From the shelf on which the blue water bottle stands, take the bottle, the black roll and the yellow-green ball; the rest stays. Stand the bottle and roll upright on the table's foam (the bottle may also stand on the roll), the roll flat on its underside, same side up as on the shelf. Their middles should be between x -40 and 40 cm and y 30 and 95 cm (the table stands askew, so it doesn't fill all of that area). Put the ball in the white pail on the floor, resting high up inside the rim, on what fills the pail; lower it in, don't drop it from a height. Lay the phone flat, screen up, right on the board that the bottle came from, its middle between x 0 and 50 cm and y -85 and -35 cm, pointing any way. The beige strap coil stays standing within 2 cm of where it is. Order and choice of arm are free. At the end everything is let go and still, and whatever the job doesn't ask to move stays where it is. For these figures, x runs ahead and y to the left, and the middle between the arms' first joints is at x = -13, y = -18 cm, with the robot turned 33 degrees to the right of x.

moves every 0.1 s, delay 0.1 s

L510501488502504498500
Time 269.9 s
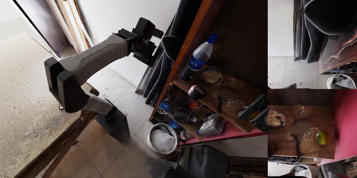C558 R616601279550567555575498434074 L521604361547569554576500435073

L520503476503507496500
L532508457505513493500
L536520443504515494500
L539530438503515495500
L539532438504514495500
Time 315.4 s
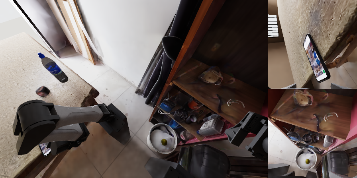C558 R588592262529574561590501456075 L384667259413548514547588496074

L497497498
L497497498
L497497498
L497497498
L498497498
L498497498
L498497498
L498497498
L498497499
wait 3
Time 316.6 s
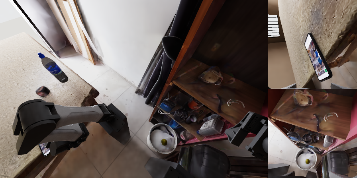C558 R588592262529574561590501456075 L384666258413547514546588495074

hold
L501513502500500499482
L502525503500500499482
L502539506502500498495
L504548510504500495500
L496539509503500495500
L488530510503499496500
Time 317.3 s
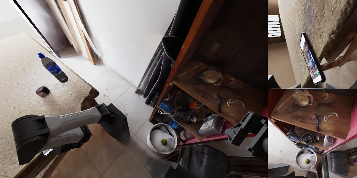C558 R588592262529574561590501456075 L382674258412545513544589492055

L483519507502498497500
L484516506503497496500
L493515503503496496500
L501514502504497495500
L505514502503497496500
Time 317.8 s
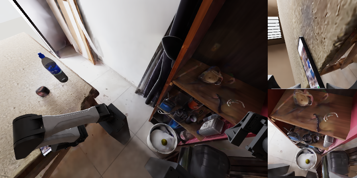C558 R588592262529574561590501456075 L374677260411544514543590491055

L506513503503498496500
L506512503503498496500
L506512503503498496500
L505511503502498497500
L504508503502499497500
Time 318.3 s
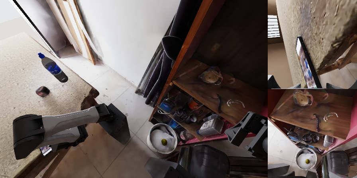C558 R588592262529574561590501456075 L375679260412546513545589493055

L502504501
hold
hold
hold
hold
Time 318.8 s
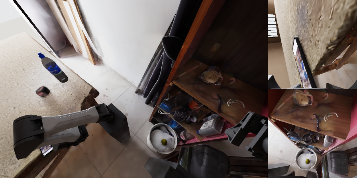C558 R588592262529574561590501456075 L376681260413547513547588495055

hold
L499498500
L499498500
L499498500499500501460
L499498500499500501460
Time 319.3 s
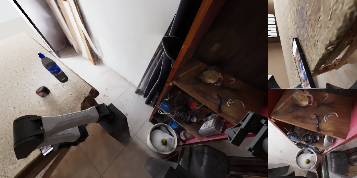C558 R588592262529574561590501456075 L376681260413548513548588495047

L499498500499500501460
L500499500500500500480
L501500501500500500481
L501500501500500500482
L501500501500500500482
L501500501
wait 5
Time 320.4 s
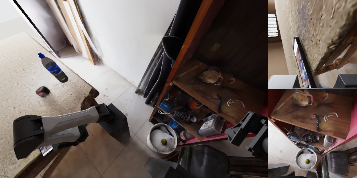C558 R588592262529574561590501456075 L376680260413547513546588494019

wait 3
L498492501
L496482501
L492468501
L490460501
L489448501499501502484
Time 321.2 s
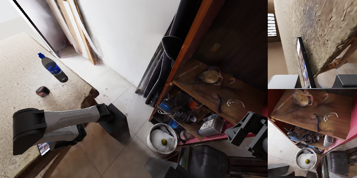C558 R588592262529574561590501456075 L375675261414549513549587496016

L489438501499501503486
L490427507499503505487
L491423512499505507490
L491419526500509510492
L488412537499513515492
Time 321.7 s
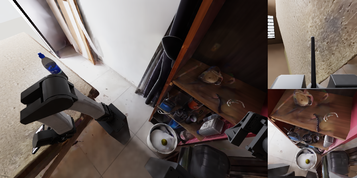C558 R588592262529574561590501456075 L374654265416552517553585497009

L487408546500516517492
L489409550502518517492
L492409554503521518492
L492405557503522519492
L500408565504525519492
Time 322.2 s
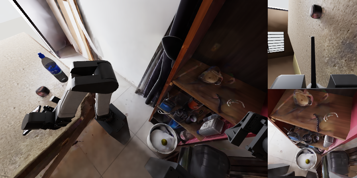C558 R588592262529574561590501456075 L375630284417545534544589490009

L508415571505528518492
L519428575505530516492
L527437577506531515492
L534446578506532514492
L538452578506532512492
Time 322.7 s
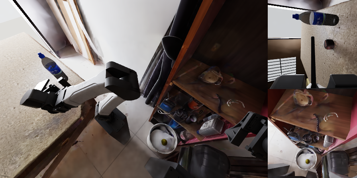C558 R588592262529574561590501456075 L382611314430533563529594483009

L544461577506533510492
L547465575507532508492
L554469569507533507492
L559473564506533506492
L566475556506533505492
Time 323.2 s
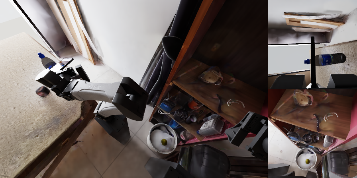C558 R588592262529574561590501456075 L398603343459526587516596479009

L573479550506534504492
L578480541506534504492
L582484534505534503492
L585489527504534502492
L586490523503534501492
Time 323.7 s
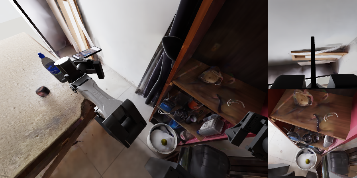C558 R588592262529574561590501456075 L431599366507522597502598478009

L586491516503534501492
L586491511504534501492
L584491500504534501492
L584492492504535500492
L581493479504536500492
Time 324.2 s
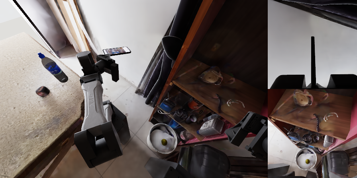C558 R588592262529574561590501456075 L468600373552522582492597479009

L581494468505538500492
L577495455505538499492
L574494447506538499492
L570494442506537499492
L567495440506536498492
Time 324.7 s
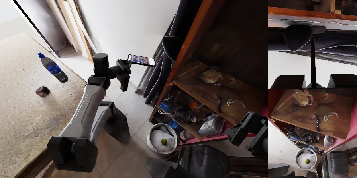C558 R588592262529574561590501456075 L498602361583522552484597483009

L561497439505534497492
L556499439504531496492
L549499441503526495492
L544501442502523495492
L542504449500518495492
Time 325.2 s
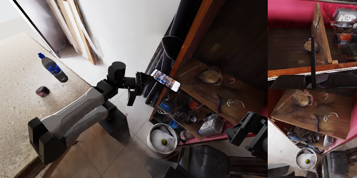C558 R588592262529574561590501456075 L528604331598518500482598498009

L543507456500513495492
L544511476499504495492
L542516493498496497492
L542517514498486497492
L543515524498481496492
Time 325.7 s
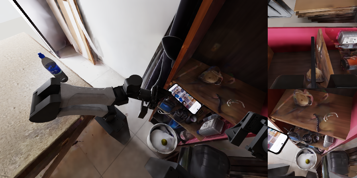C558 R588592262529574561590501456075 L547608313597511478489599502009

L546514535499476495492
L549513542499473494492
L549505544500475492492
L546500542501478489492
L535502534501486490492
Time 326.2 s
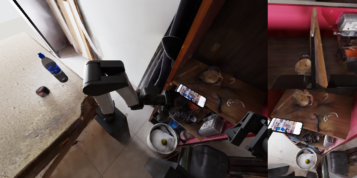C558 R588592262529574561590501456075 L566624323599511504489599498009

L527508527501492492492
L521504520501496494492
L519501518501498495492
L513498516501498496492
L509497513501499497492
